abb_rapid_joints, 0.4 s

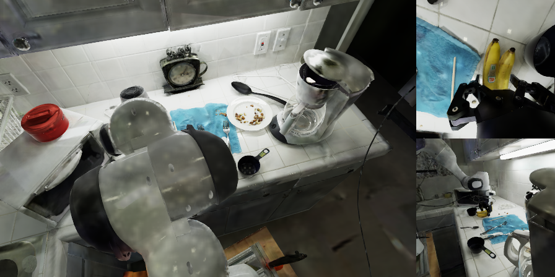R joints -7 15 3 -126 -1 140 -8, 554 -36 10, 0 1 -100, -9 100 1, 83. Camera 20 -25 817, 51 -24 -83, -46 -89 -2
MoveAbsJ [-6.7,14.6,2.7,-125.5,-1.2,140.1,-7.6], vmax, fine, tool0;
g_MoveTo 83.4;

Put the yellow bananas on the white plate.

MoveAbsJ [-6.5,14.0,2.6,-125.9,-1.7,139.9,-6.9], vmax, fine, tool0;
